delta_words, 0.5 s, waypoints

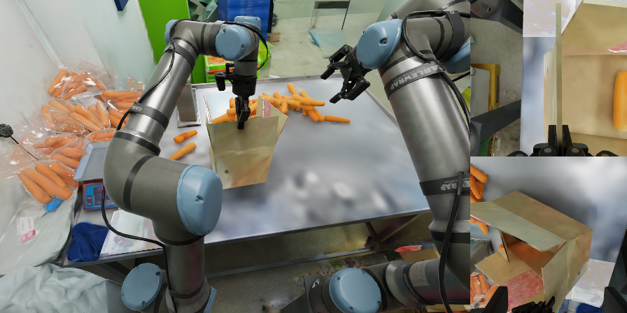R 269 375 570, -45 87 18, 12 26 -96, 88. L 14 519 579, -8 95 -29, -19 27 94, 6. Camera 935, -1 77 64, 100 1 0

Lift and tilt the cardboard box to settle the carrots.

R right 0 tipaway 0 close 1 L right 7 down 17 near 29 tipaway 4 tipleft 1 close 6
